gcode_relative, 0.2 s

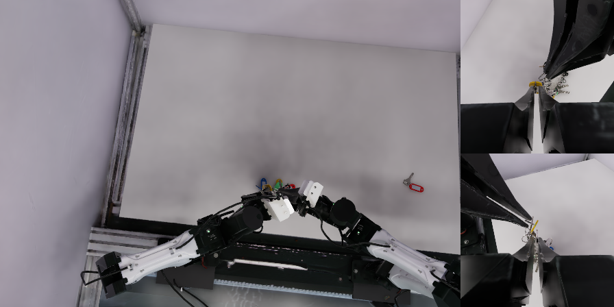R 194 48 203, 36 92 -14, 93 -37 0, 1. L 186 89 217, 67 -60 -44, -74 -56 -36, 3. Camera 11 173 1369, 23 3 -97, 11 -99 0

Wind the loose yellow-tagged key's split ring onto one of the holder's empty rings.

T1 G91 G1 X-0.1 Y-0.2 Z0.4 A0.0 B0.0 C0.0 S0.0
T2 G91 G1 X-2.0 Y-1.5 Z1.0 A0.0 B0.1 C0.2 S0.0
